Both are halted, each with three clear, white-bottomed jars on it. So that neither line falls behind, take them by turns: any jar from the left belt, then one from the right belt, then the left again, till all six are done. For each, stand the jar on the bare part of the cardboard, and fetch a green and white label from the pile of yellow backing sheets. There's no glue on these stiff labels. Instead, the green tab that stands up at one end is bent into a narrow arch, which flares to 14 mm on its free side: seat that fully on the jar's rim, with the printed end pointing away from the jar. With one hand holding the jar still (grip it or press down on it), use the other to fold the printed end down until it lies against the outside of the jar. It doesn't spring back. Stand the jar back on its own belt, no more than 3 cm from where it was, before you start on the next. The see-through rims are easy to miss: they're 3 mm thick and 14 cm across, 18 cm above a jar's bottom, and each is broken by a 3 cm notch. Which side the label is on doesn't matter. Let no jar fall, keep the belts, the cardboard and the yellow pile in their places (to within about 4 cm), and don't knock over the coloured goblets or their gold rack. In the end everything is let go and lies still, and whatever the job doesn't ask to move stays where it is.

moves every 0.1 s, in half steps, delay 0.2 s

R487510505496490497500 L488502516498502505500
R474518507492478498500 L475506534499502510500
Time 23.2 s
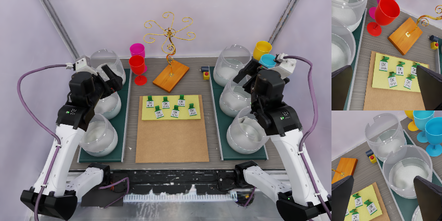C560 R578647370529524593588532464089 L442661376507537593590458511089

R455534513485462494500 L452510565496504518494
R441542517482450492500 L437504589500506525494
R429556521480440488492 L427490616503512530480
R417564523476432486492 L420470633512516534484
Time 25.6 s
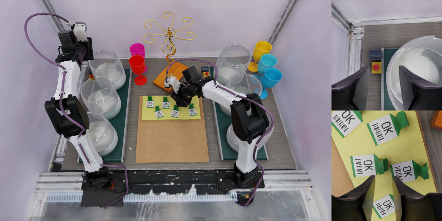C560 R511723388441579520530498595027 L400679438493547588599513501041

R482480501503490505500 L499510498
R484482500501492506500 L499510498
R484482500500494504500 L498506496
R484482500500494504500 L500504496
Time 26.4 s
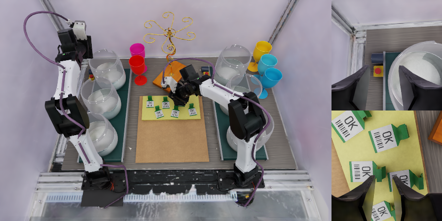C560 R508722389439577518522495597027 L400677439493546589599514501041

R499504498 L500504496
L500504496
L501504497
L501504497
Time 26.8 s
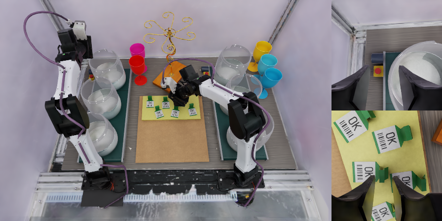C560 R507722388439578516521496598027 L400677439493546589599514501041

L501504497
L501504497
R502506499 L503514496497500499500
R502512499497502499500 L503522494495500498500
R504520498496502497500 L505542493489500497500
R503530496493502495500 L503556494485500497500
R503536496491502496500 L504570495482500496500
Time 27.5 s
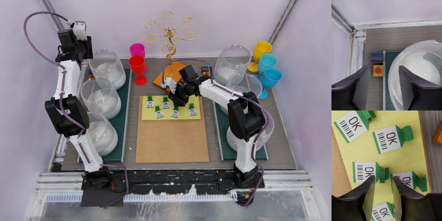C560 R507723388439578516521497598027 L400678439493547588599513501041

R501536497490502494500 L503584496479500495500
R502528499494502497500 L503582496482500496500
R501518502 L504572495485500497500
R501508502 L504548495490500499500
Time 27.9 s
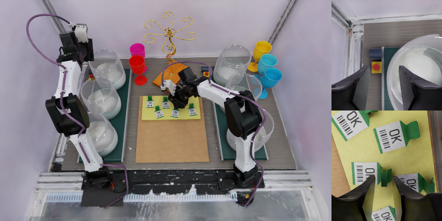C560 R507728388441580512521500598027 L400684438493551586599513501041

L502526499
L503518501
L504518503
L504518503
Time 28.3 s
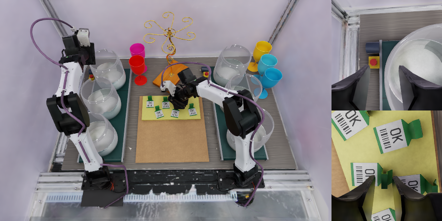C560 R507729388441580512521501598027 L400689438493554584599512500041

L504518503
L503516501
L504516503
R504504498 L504510503
R503504496 L504500503
R504504495 L502494504
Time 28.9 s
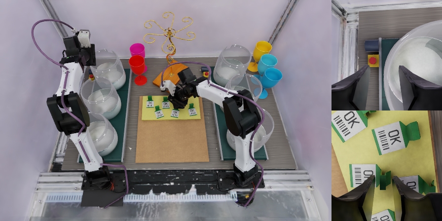C560 R507729388441580513521500598027 L400692437493556583599512500041

R503504496 L501492502
R503504496 L499492503
L499492503
L501494502
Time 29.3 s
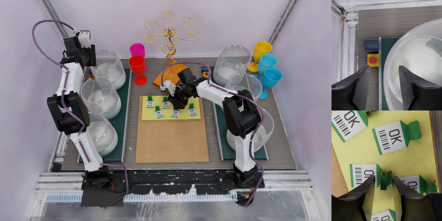C560 R507730388441580512522501598027 L400692437493556582599512500041

L501494502
L500494500
L500496500
L500496500
R501500502500500500473 L500496500500500500460
R501500502502500499473 L500496500500500500460
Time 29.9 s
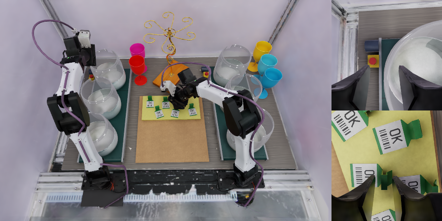C560 R507730388441580512522501598027 L400692438493556583599512500041

R500500500502500499483 L500496500500500500473
R500500500499500498494 L500496500500500500494
R501498502500500500494 L500498500500500500494
R501498502500500500494 L500498500500500500494
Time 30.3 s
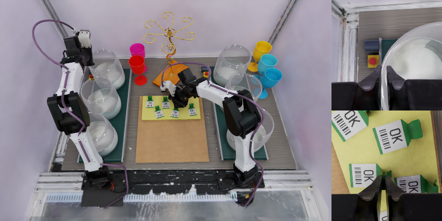C560 R507730388441580512522501598008 L400692438493556583599512501007

R501482502504500500494 L494482497497492499494
R501464502508500502494 L486468492496482497494
R500446488509498504494 L480434488499478498494
R501428477510498506493 L475402488506474499494
R499410457511496508493 L483354486518476499494
R497398445511494508493 L492314486527478499494
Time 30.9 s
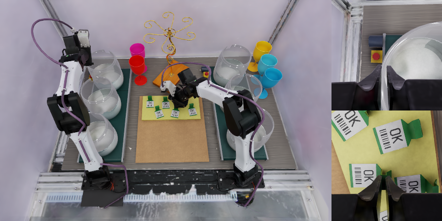C560 R508729387441580512522501598008 L398691436487560579599513506007

R497398433508492507493 L521294480531484499494
R497408424504492507493 L545284470534492500494
R502418417500494504493 L582304462531504499494
R503424409497494504493 L606322451528514496494
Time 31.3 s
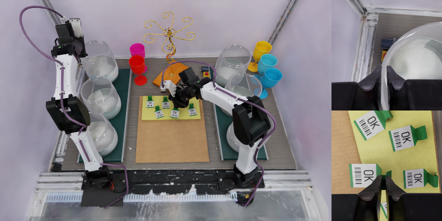C560 R506717380438577514518497598008 L396672434479555581598515515007

R501422406497494504493 L623346433521528493494
R503422405497492504493 L632352416518538492494
R504426407497494504493 L631356398520550491494
R505430406495494503493 L631352389523560492494
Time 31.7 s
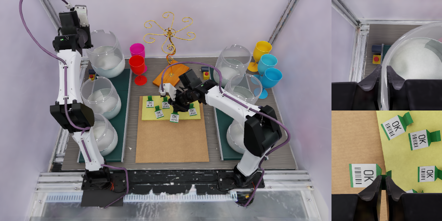C560 R505707368436576512514497599008 L410657431485552584599515508007

R505438409494494501493 L628370380524568494494
R505440409494494501493 L627394373520572496494
R505444413496496500493 L633442372514576497494
R504442416496498500493 L638476378511580499494
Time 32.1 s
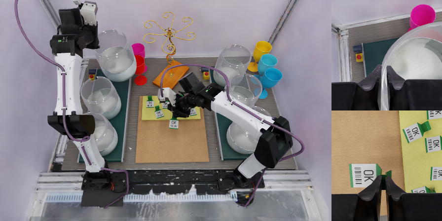C560 R504697355434575507509498600008 L427645418508550586598513484007

R502440421496498502493 L643512387506582499494
R501442427 L645522398510582497494
R497440433498500501493 L642530406514580497494
R493436438499500503493 L638530410518578495494
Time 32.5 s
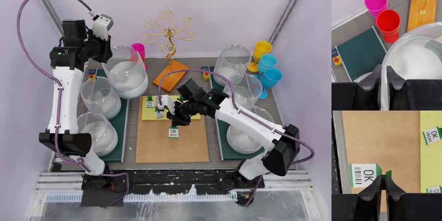C560 R503691342434575502504501600008 L445648399535555576587511451007

R491436441500500504493 L635532414519576494494
R492440445 L631532419520574491494
R492444448501502506493 L627538423519572489494
R490446453501502506493 L624544427518570488494
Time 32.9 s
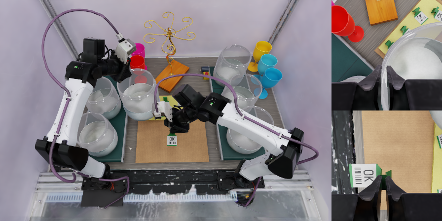C560 R500686332434575498501503600008 L464662385557559557565510424007

R487448459501502506493 L617548431518566488494
R484450463501502506493 L613548431517566486494
R483454468501502506493 L601546438515562485494
R483460473501502506493 L590542444514558483494
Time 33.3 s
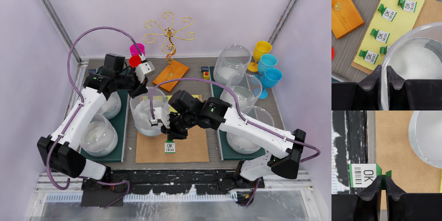C560 R498682324434575496499504600008 L480677375571561537539510408007

R481468483503504505493 L577540453511552483494
R479474491 L567548461505546484494
R476482502502504504493 L556540469501538486494
R474486512 L547532477501532486494
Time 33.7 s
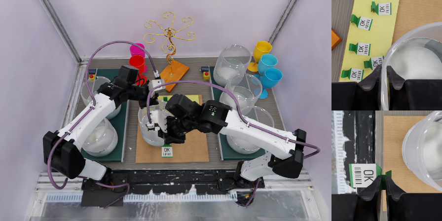C560 R495679319433574495498505600008 L490688367578560521517513402007

R476492522 L536518482501524486494
R476494531506502506493 L530510484502518483494
R477496542507502508493 L523512480499516485494
R478500551509500509493 L520516478495514487494
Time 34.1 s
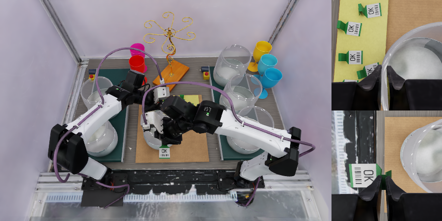C560 R493680319435576494498506600008 L494696366579560513507513401007

R481500554510500510493 L519510476494512489494
R484502545510498510493 L514508476494512489494
R486496528508496510493 L513508477493510492494
R489496517505494509493 L513508477493510492494
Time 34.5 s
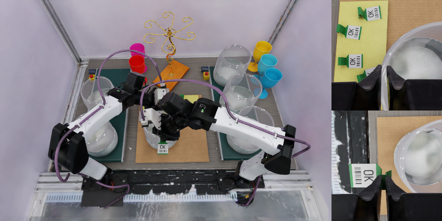C560 R491683324435576497500504600008 L495697366581557513506514401007

R490494510502494508493 L511506478493510492494
R491494509501496506493 L511506478494510494494
R493496508501496506493 L509506479493508495494
R493496508503496505493 L507506480493508495494
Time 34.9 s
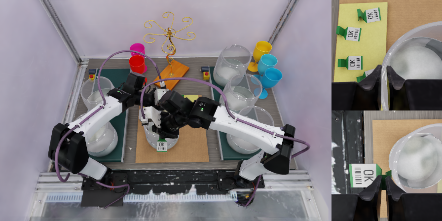C560 R491683326434575498500502600008 L495698366582556512505514401007

R495496507 L507506480494508497494
R496496505 L506506483494506497494
L503508485493504499494
L500508488494502501494
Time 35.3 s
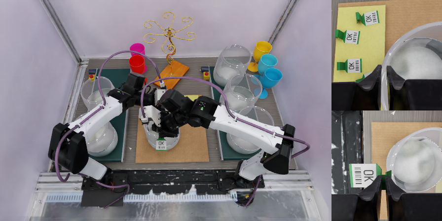C560 R490682327432574498498502600008 L496697365583555510503514401007

L500508488494502501494
L500508488494502501494
L500508488494502501494
L500508488494502501494
L500508488494502501494
L500508488494502501494
L500508488494502501494
L500508488494502501494
L500508488494502501494
R500508512498504496493 L501504493496500500494
R498516522497508495493 L502498499500500500494
R498524522496506493493
R497528515495504491493
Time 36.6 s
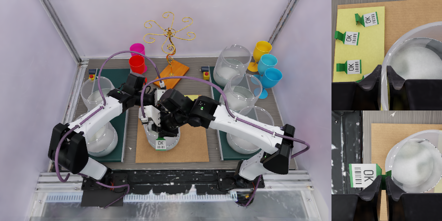C560 R490683328432574497498502600008 L496697365583554510502514401007

R496526509496502493493
R495524507496502493493
R497518506497502495493
R497516504497502495493
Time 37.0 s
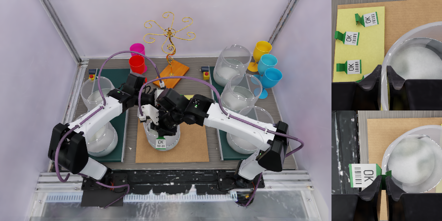C560 R489688330436577497500504600008 L496697365583554510502514401007

R498514501
R500516500497500495493
R502520499497500495493
R501524497496500493493
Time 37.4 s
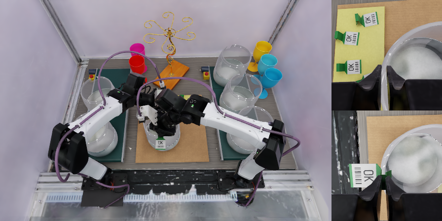C560 R489690331438578496500506600008 L496697365583554510502514401007

R502524499496502493493
R502524499496502493493
R502522499496502493494
R502522499496502493494
R502522499496502493494
R502522499498502492494
R502522499498502492493
R503522501498502492494
R504522500498500492494
R503522501498500492494
R504518500499502494494
R505500502
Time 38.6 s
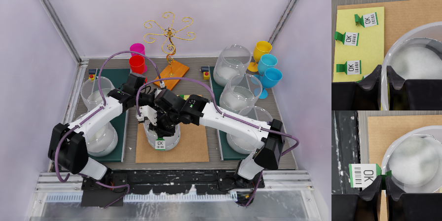C560 R488692330438579494500508600008 L497697365583554509502515401007

R505500502
R504500500
R504500500
R504500500
R505500502
R505500502
R505500502
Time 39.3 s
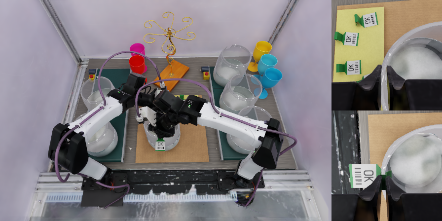C560 R488693330439579493500509600008 L497697365583554509502515401007

R505500502
R505500502
R505500502501500497540
R505500502501500497540
R502498499501500497540
R493488495498496505517
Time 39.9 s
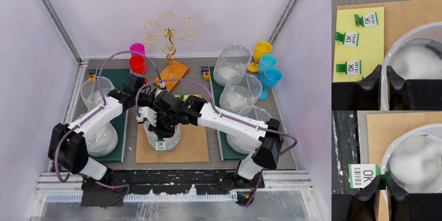C560 R489694331440580495502507600028 L497697365584554509502514401007

R487484493498494508512
R486484496498496508507
R485484494498494508500
R485484494498496508500
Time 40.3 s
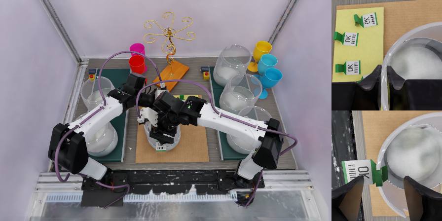C560 R491695331443582497504506600060 L497697364584554509502514401007

R486486496498496508500
R486512492496492500500
R485540485493490492500
R488564491497492486500
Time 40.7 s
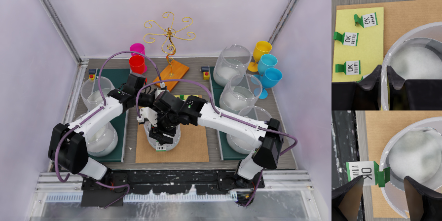C560 R490694330441581495502508600061 L497697364584554509502514401007

R494576497501494481500
R498566505511500483500
R503564514520502482500
R507552521519506485494
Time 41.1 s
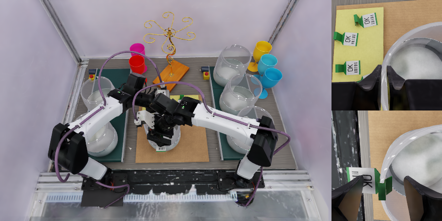C560 R488699330445583491499511599061 L497697364584554509502514401007

R508536527515508490494
R510530526511508492495
R510528526510508492500
R509528525510506492500
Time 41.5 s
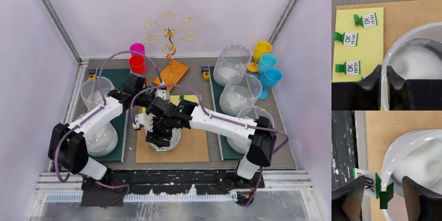C560 R487702329446584493499507600056 L497697364584554509502514401007

R509528525510506492500
R509528525510506492500
R509528525510506492500
R508526523510506492500
R509522520510506492500
R510516518507504492500
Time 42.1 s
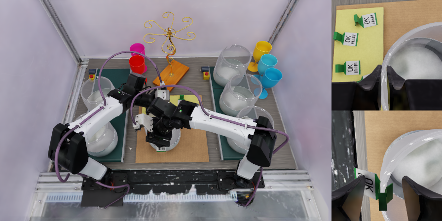C560 R487703330446584494499506600055 L497697364584554509502514401007

R508510511503504494500
R508506507
R508502502
R509500500
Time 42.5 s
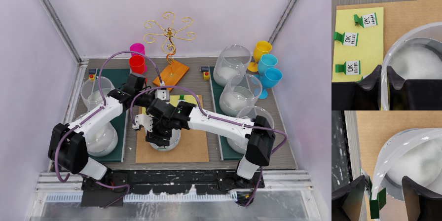C560 R487705332448585498501503600055 L497697364584554509502514401007

R509498500
R508498498
R508498498
R508498498
R506498499
R506498499
R506498499
R506498499
R504498498
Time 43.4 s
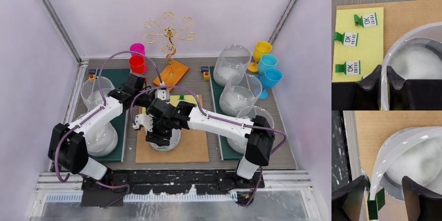C560 R488705332449586498502503600055 L497697364584554509502514401007

hold
hold
R497496499
R497496499
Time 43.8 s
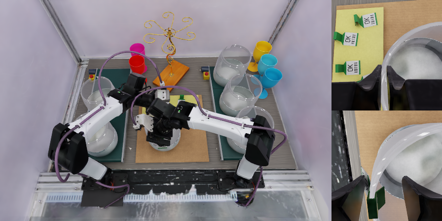C560 R489706332450586498502504600055 L497697364584554509502514401007

R497496499501498502460
R496496500501498502460
R494494501502498504468
R488492507504500507494 L500502496
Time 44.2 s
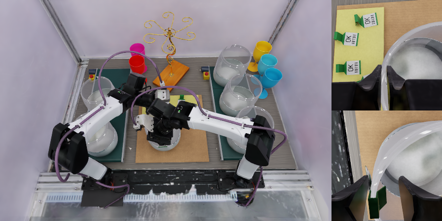C560 R489706331451587497502504600032 L497697365584554510502514401007

R489492506504500507495 L498502496
R489492506503502505495 L497502495
R489492506503502505537 L497502495
R489492506503502505537 L497502495
